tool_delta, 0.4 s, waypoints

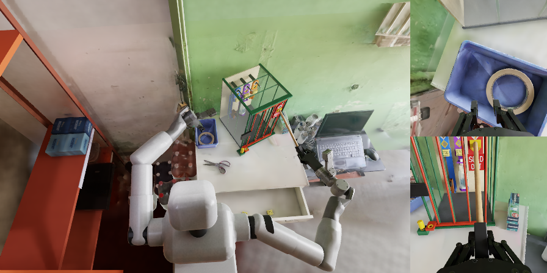R 496 1040 550, -46 14 88, 88 -1 47, 18. L -32 1128 763, 28 88 38, 50 21 -84, 25. Camera 1241, -1 85 52, 100 1 0

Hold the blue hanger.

R515497607500500500482 L500500500500500500501
